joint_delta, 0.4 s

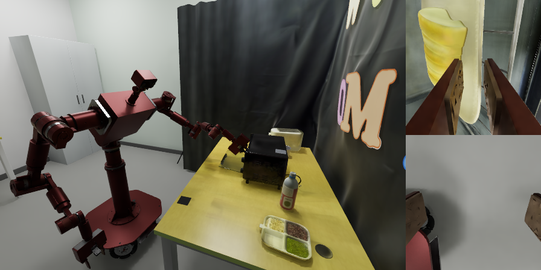R joints 117 -75 -87 -76 18 53 -9, 320 -412 -319, 12 -1 -99, 2 -100 1, 74. L joints -13 73 -32 -66 -11 59 33, 921 393 103, 80 11 -59, -59 -8 -81, 14. Base. Camera 1144 -725 641, -44 83 -34, 88 47 0

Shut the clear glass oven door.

L503500500495506500496504 B500500500
